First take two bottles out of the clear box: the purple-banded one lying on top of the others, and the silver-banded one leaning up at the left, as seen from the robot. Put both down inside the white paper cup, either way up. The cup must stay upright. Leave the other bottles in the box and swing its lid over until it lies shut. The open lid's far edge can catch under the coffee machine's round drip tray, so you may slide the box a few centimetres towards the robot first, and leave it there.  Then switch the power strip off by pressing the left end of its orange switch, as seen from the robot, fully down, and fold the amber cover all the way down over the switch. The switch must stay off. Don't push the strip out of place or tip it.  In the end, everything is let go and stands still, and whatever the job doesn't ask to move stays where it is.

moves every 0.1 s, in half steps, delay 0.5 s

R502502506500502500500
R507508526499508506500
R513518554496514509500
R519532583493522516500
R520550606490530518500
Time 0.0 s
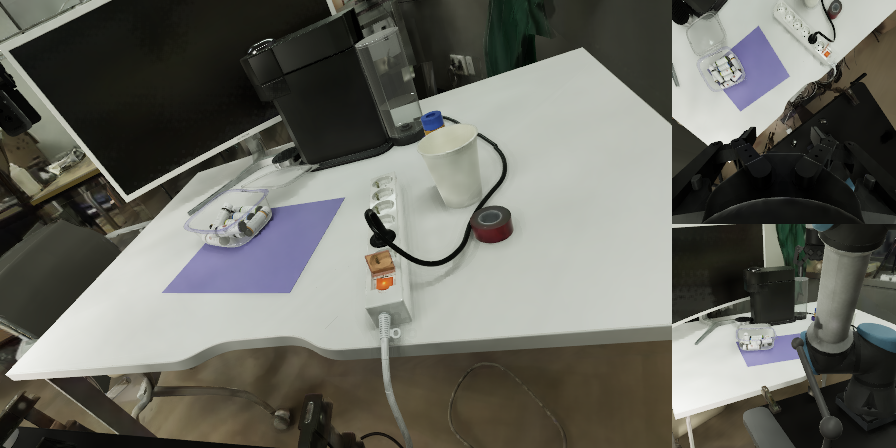C530 R412503348500600503555502417085

R521570626487536520500
R516592639483540522500
R509614646481542522500
R500636646478544521500
R490652638474542519500
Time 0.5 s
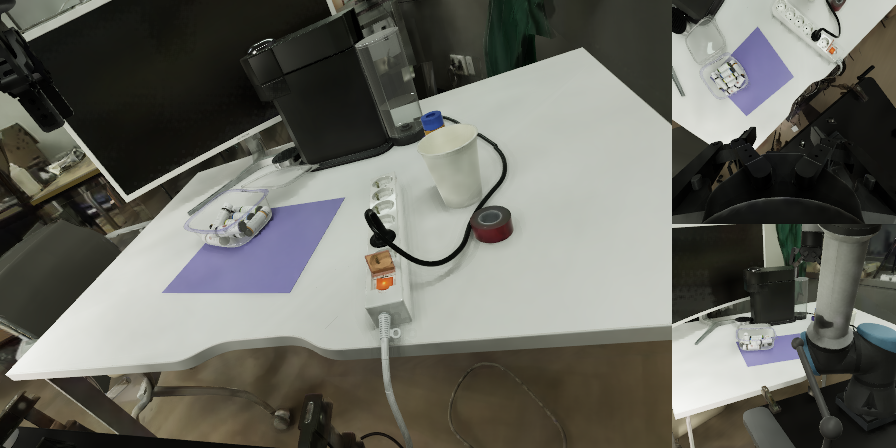C530 R415507359494600501546503411085

R482662625474540519500
R473666607473538517500
R467658590475534513500
R467640568476528510500
R471610547481522507500
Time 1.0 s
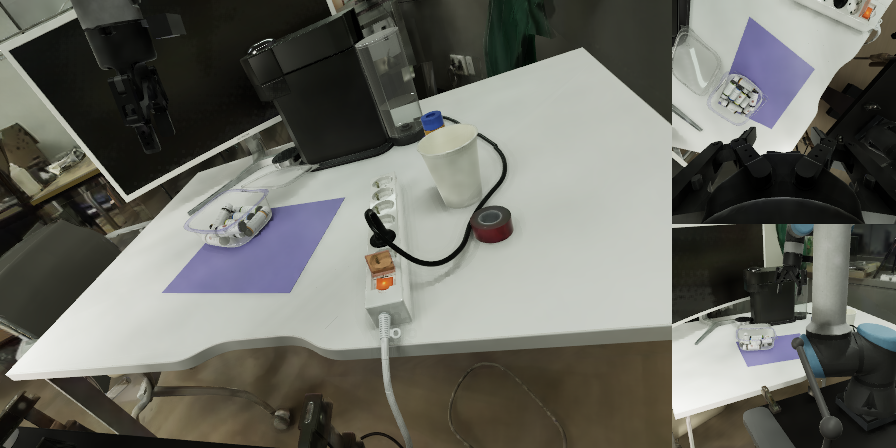C530 R418531392476597491515495401085

R480572524488514503500
R489532509494506502500
R496508500
R496502498
R498504497
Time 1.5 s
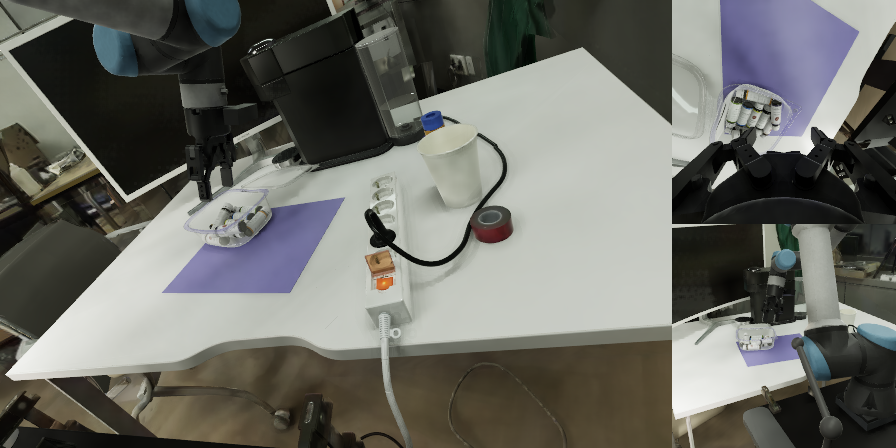C530 R412565414462591482489476404085

R498504497
R498504497
R498502497
hold
hold
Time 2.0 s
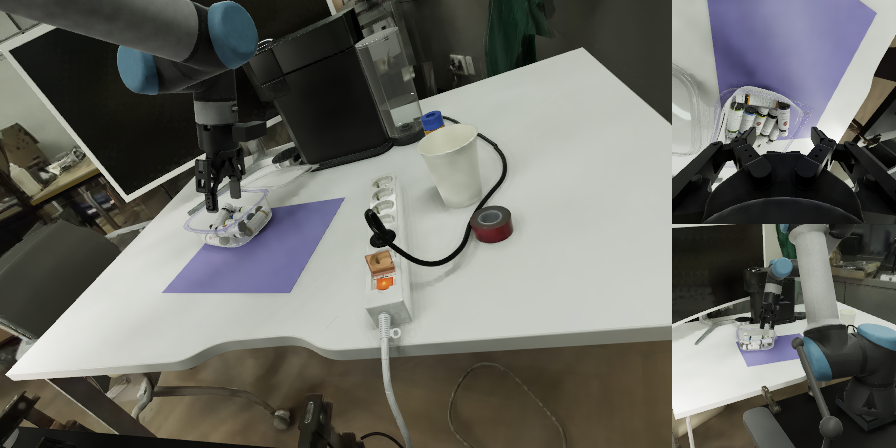C530 R410571416460589480485472405085

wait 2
R499510498500500500460
R498516497501500497460
R500520496501500497460
R500516496501502497460
R501514497500502500475
R501514497500502500486
R501512497500500500494
R501510497
R502510499
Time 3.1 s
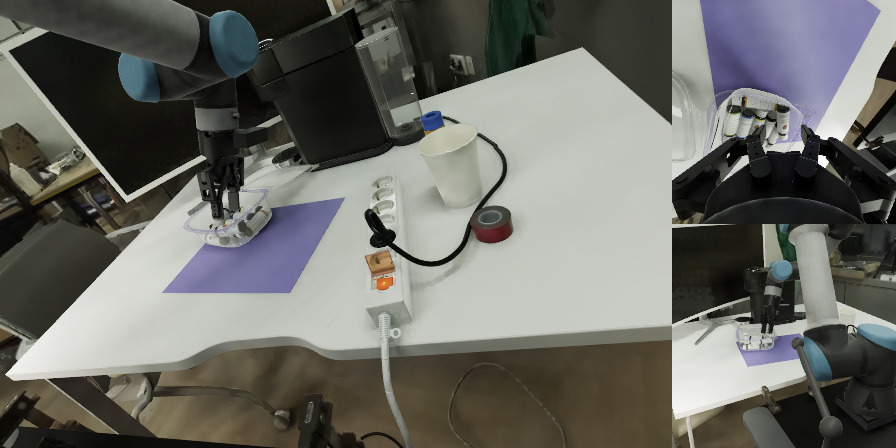C530 R410574415461590480485472405050

R502510499
R502510499
R503508498
R503508498
R503508498
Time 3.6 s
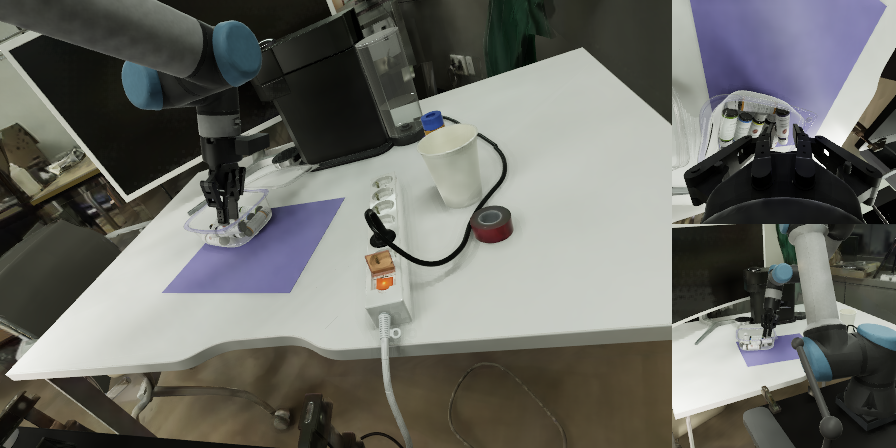C530 R410577414461590480484472405030

R502508499
R502506499
R502506499
R503506498
R503506501
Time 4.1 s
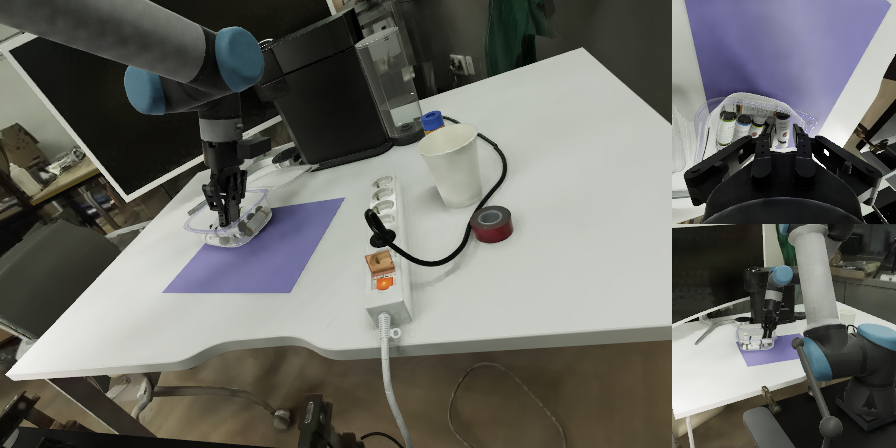C530 R409578414461590480484472405030

R503506501
R503506501
R503506498
R503506498
R502506499
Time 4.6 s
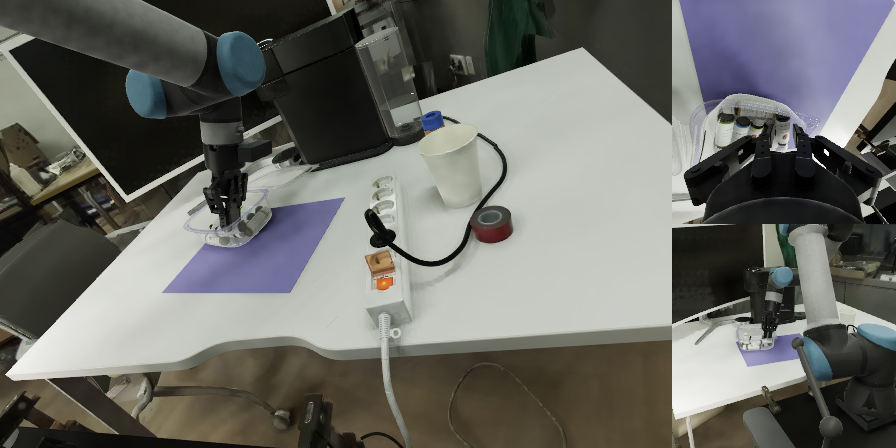C530 R409580413461590480484472405030

R503502501
hold
hold
hold
R503500501502500499470
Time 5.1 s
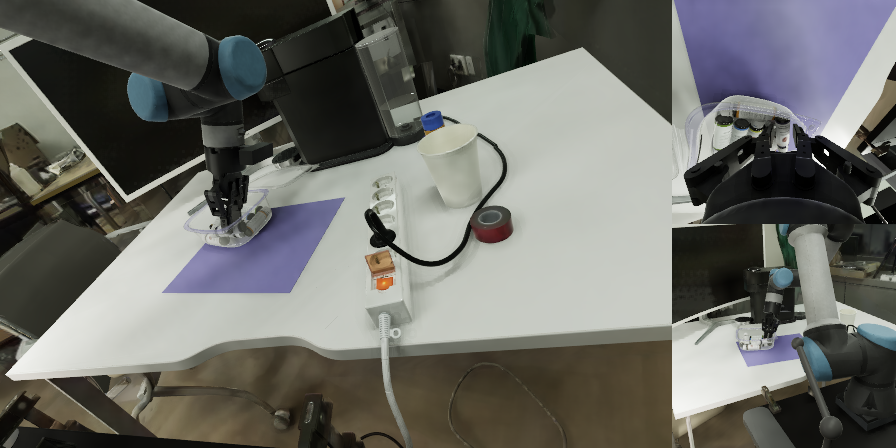C530 R409581413461590480484472405030

R503500501500500500470
R501498502500500500470
R501498502500500500478
R501490502502500499478
R500480504500500500478
R502460511
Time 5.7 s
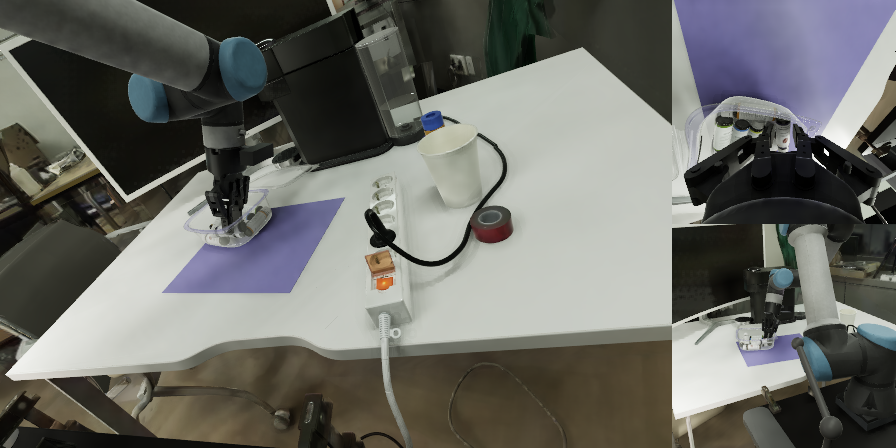C530 R409581413461590480484472405026

R504448514
R505426518
R504414521
R522394512501504483490
R539384499500508467490
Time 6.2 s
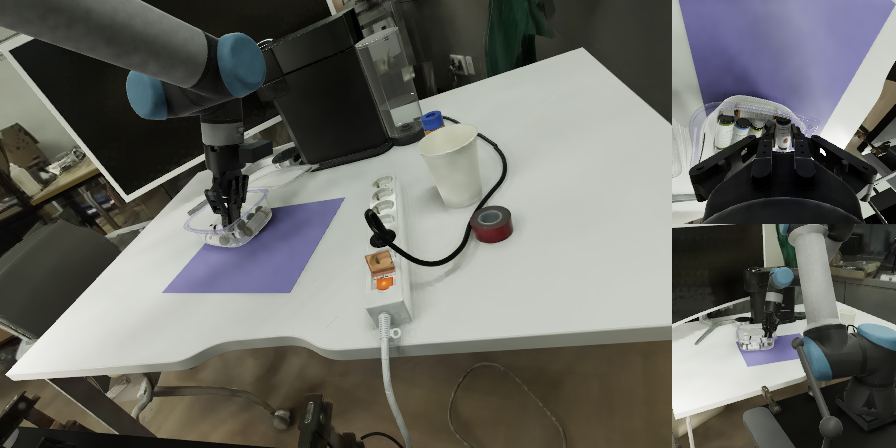C530 R410579413461590480484472405022

R533418493501508471490
R512464497502504489490
R497496502
R497496502
R498494501
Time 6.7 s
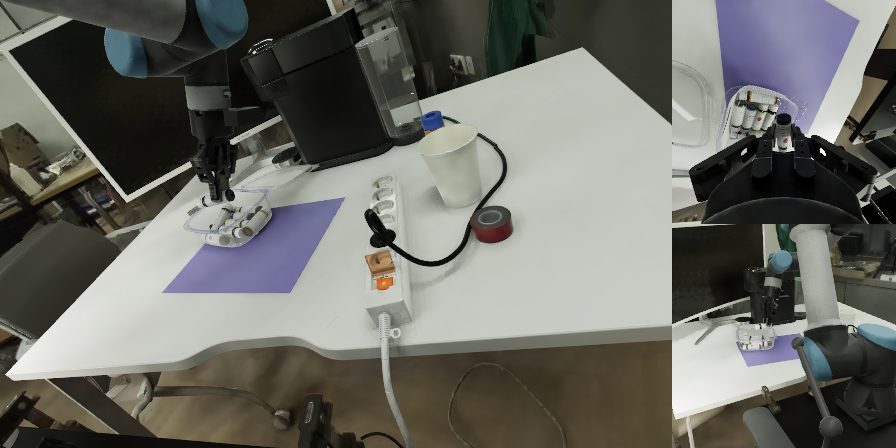C530 R413562416466592480482473406022

R498496501
hold
hold
hold
R529500501501500494490
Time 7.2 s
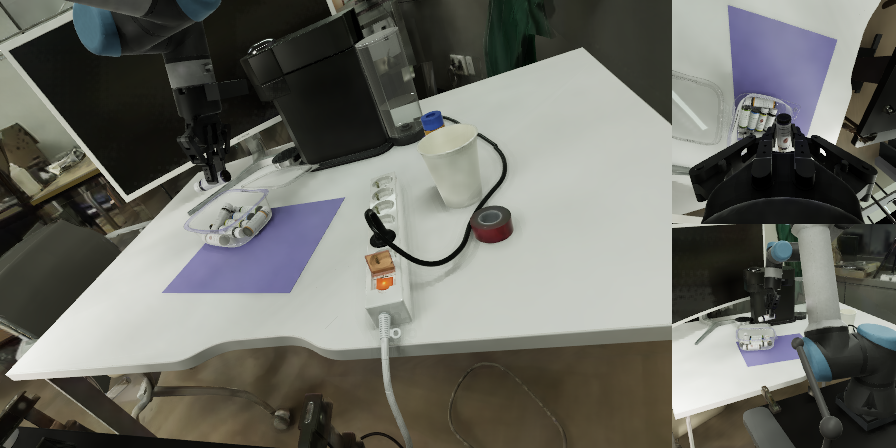C530 R416555415473595482477475406022

R606506499504502481490
R712510487507506462490
R806506463509512447490
R718502467504510462490
R735492442501512457490
R764482409497516450490
R728484415497514457490
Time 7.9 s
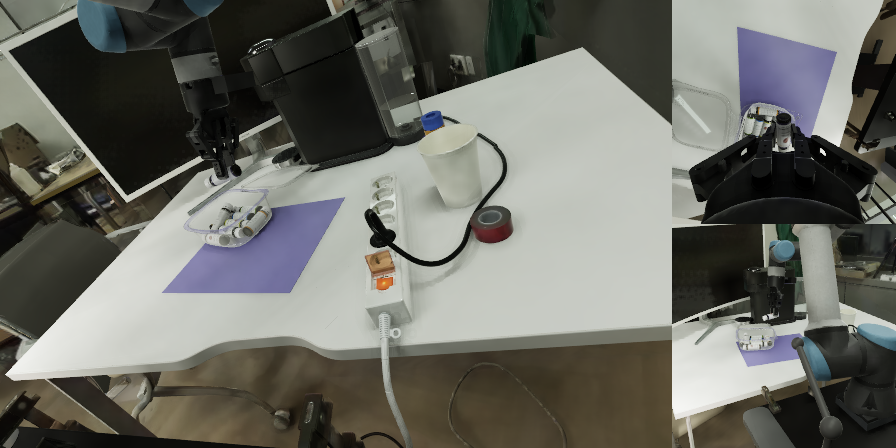C530 R427555415480597484474479406022

R694480406494514464490
R667476404493514467490
R665474398493516467490
R572492450495508484490
R516504485
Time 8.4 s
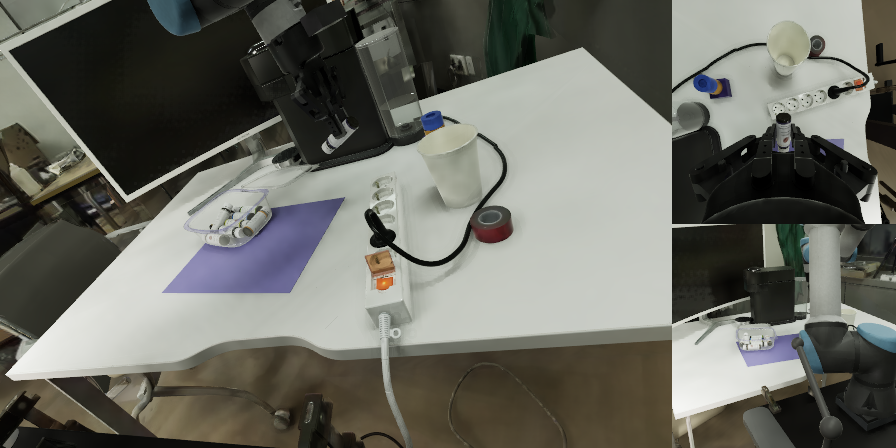C530 R487552402517598487460494409022

R501508497
R501508497
R501506497
R501506497
R501504497
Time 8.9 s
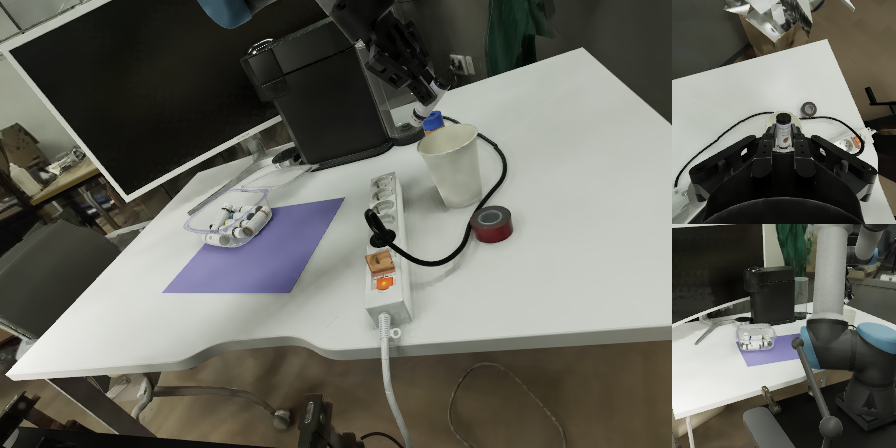C530 R517547386536591481451501413022

R502504499
hold
hold
hold
hold
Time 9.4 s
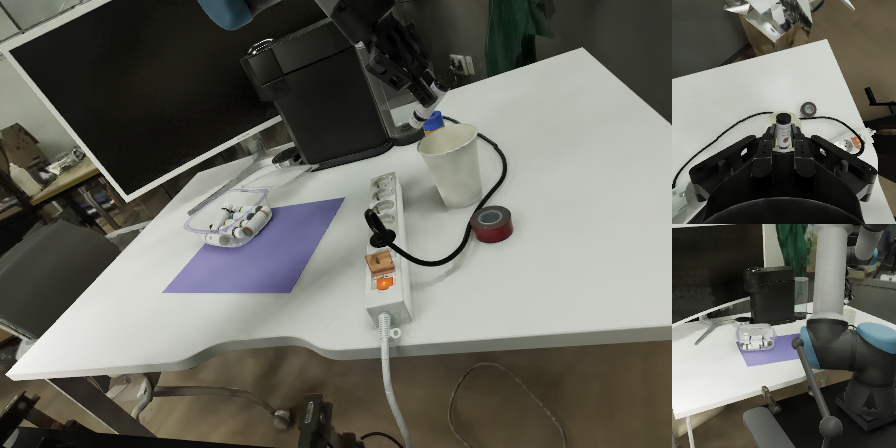C530 R517547386535591480451500413022

R505510497491500486490
R510520496485500472490
R511528495478498462490
R511528495478498462490
R506520498487500475490
R506520498488500477490
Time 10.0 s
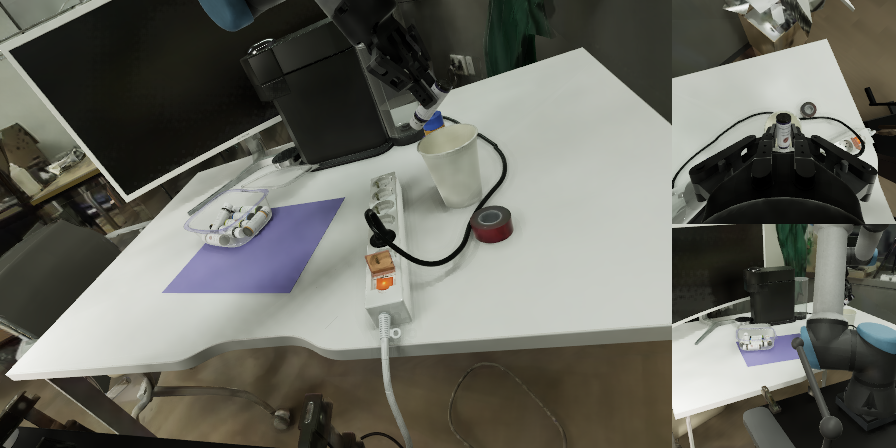C530 R517548386536591480451500413022

R506520498487500475490
R506520498485498476490
R506518498488500477490
R506518498489498479490
R505520497487500475490
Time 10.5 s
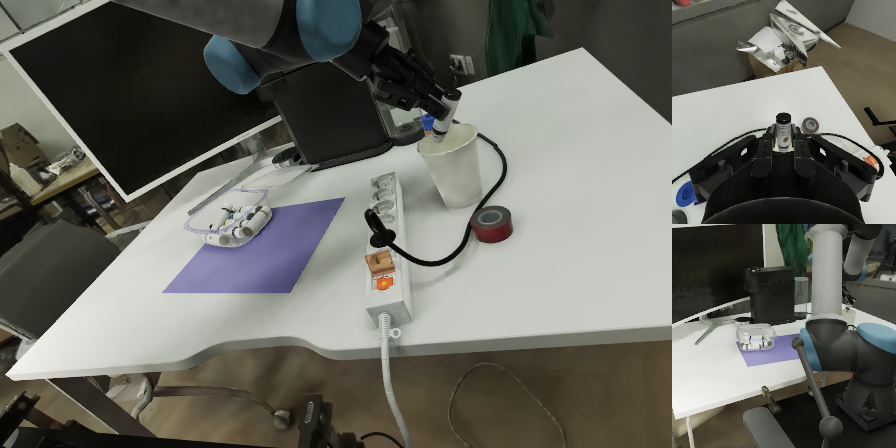C530 R520553384557576468451500413022

R502512499490498485490
R498514501496500493490
R498514504
R498518504
R498516504
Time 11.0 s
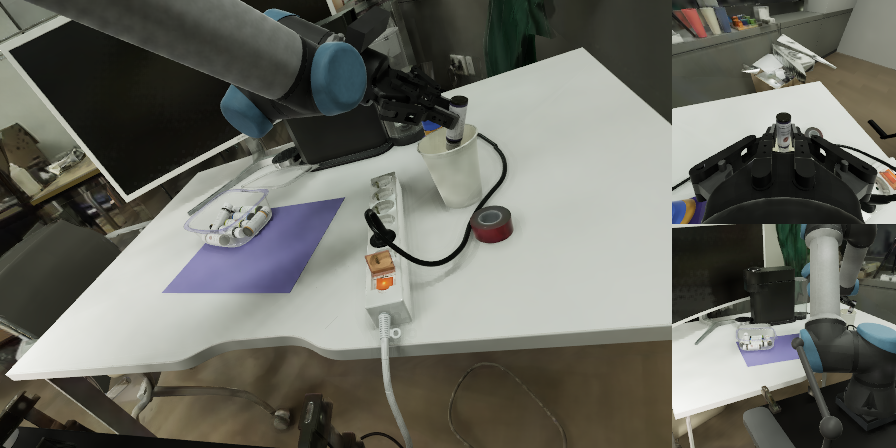C530 R522557383570560461452500412022

R498514504
R498512504
R498510504
R498510504
R498508504
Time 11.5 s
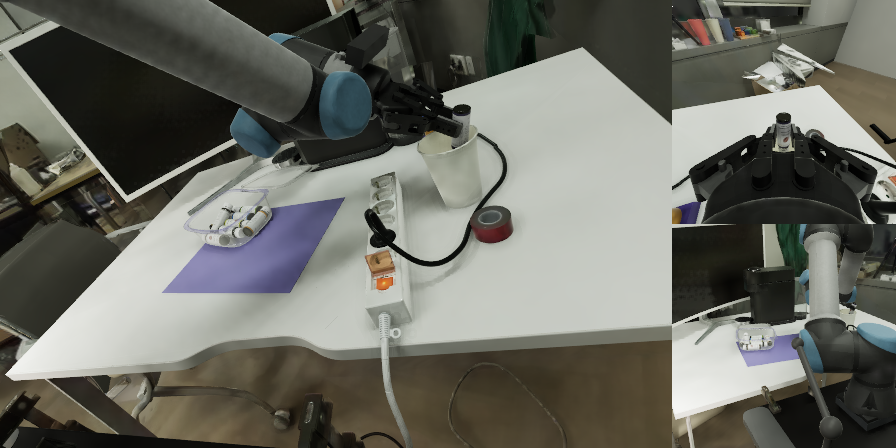C530 R523560383573555460452500413022

R498508504
R498508504
R498508504
R498506504
R498506504
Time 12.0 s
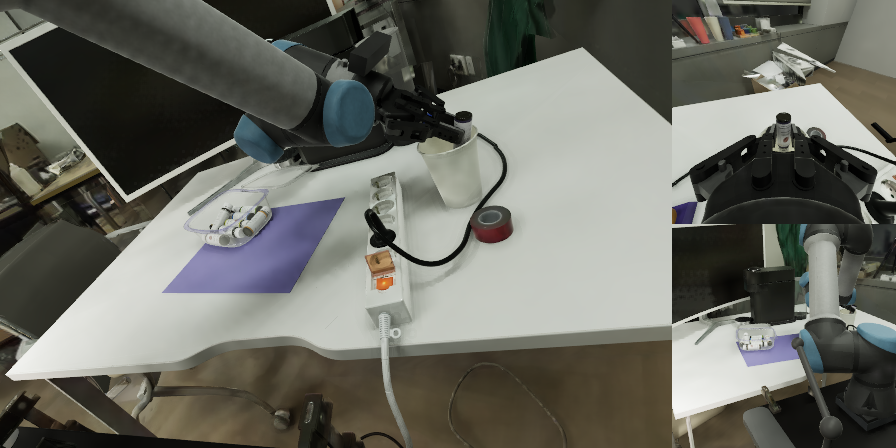C530 R523563383573555460452500413022

R498506504
R498506504
R498506504
R498506504
R498506504
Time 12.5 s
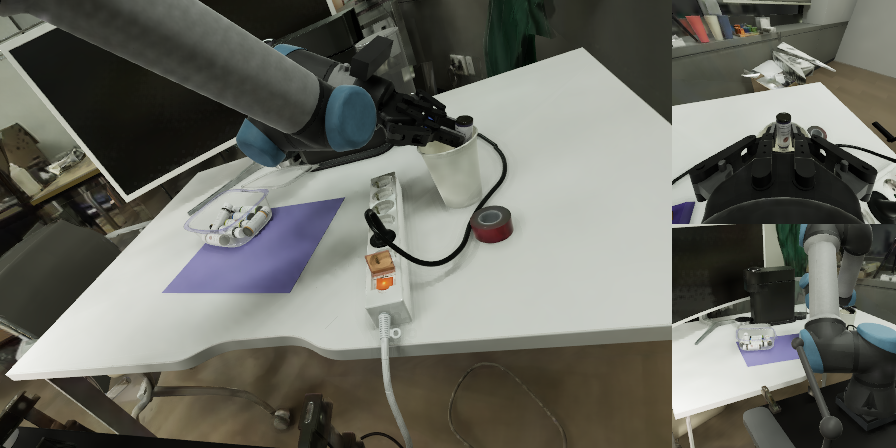C530 R523564383573555460452500412022

R498506504
R498506504
R498504504
hold
hold
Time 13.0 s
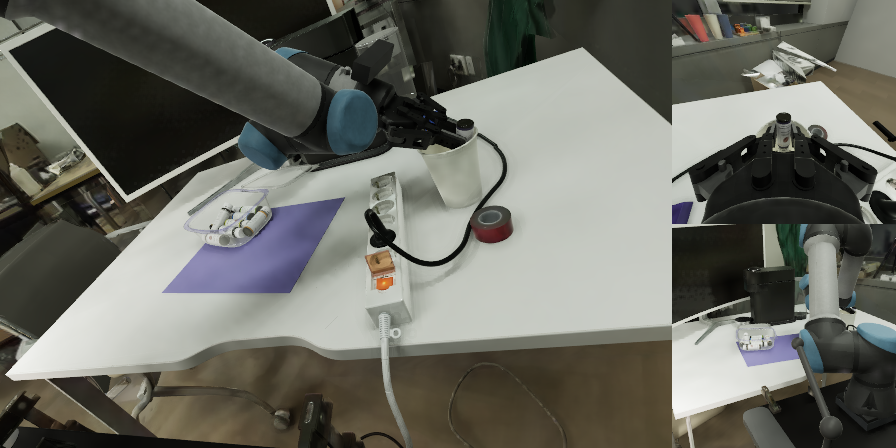C530 R523565383573555460452500412022

hold
hold
hold
hold
hold
R500500500500500500514
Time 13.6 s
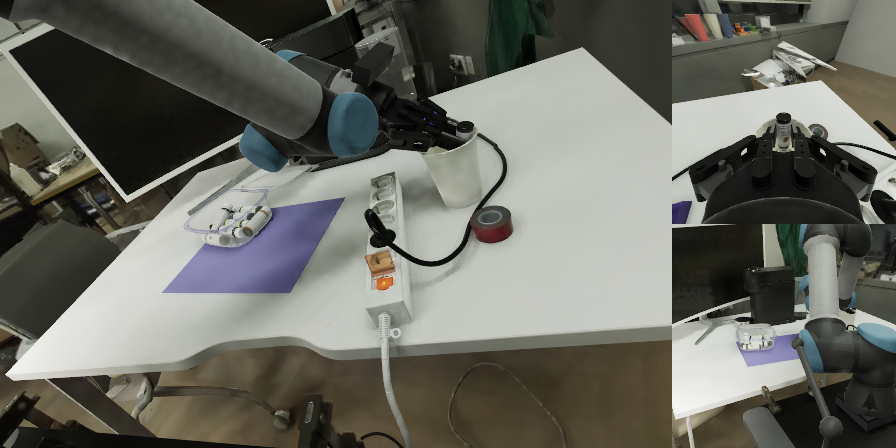C530 R522566383573555460452500412022

R500498500500500500507
R500498500500500500507
hold
R500486500
R500476500
R500448500
R500428500
